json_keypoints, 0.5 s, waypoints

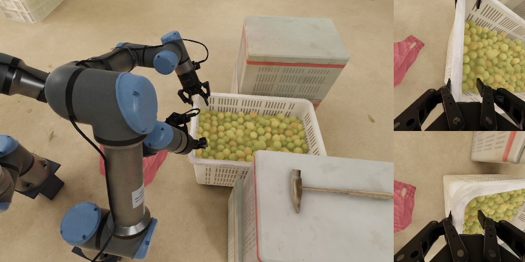R 624 -211 286, -4 -48 -88, 52 -76 39, 57. L 429 -321 291, 51 -8 -85, 52 -76 39, 57. Camera 42 -585 1073, 48 32 -82, 56 -83 0
{"right": {"points": [628.3, -153.6, 391.2, 603.6, -181.7, 270.9, 643.5, -240.1, 300.9]}, "left": {"points": [367.7, -310.7, 393.2, 449.2, -350.3, 305.5, 409.1, -291.4, 275.7]}}

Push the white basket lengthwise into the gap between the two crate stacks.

{"right": {"points": [628.3, -154.9, 390.5, 604.0, -183.4, 270.2, 643.6, -241.5, 300.3]}, "left": {"points": [368.3, -312.6, 393.6, 449.6, -352.0, 305.8, 410.1, -293.9, 276.3]}}
